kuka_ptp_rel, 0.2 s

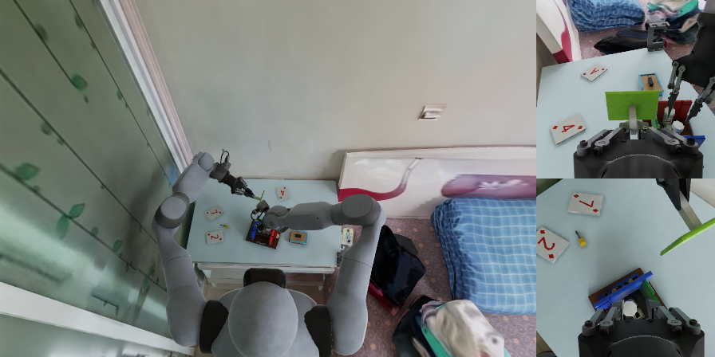R joints 43 74 -98 99 128 -24 25, 500 54 110, 33 27 -90, 70 -71 4, 33. L joints -30 -64 92 -37 -72 -19 80, 606 92 196, -19 -72 -67, -97 26 -1, 10. Camera -103 -24 1396, 56 3 -83, 3 -100 -2

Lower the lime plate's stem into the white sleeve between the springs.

R: PTP_REL {A1 0.48, A2 -1.82, A3 -1.91, A4 3.91, A5 -8.71, A6 4.88, A7 0.13}
R: GRIP(72.8)
L: GRIP(0.0)
